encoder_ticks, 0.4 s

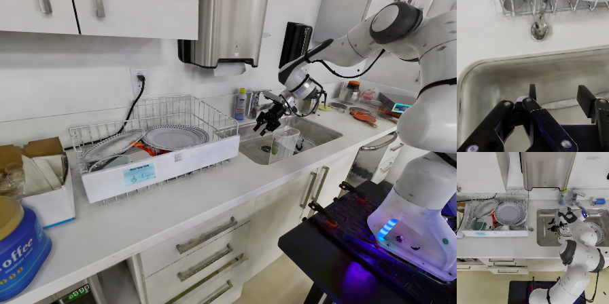R joints -40 43 27 -100 31 128 57, 641 -49 225, 11 67 -73, 99 -16 0, 55. Camera -38 701 669, 66 -56 -50, -60 -79 9
1591,2542,2350,908,2398,3505,2698,55

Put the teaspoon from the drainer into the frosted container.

1578,2545,2417,818,2523,3595,2644,55
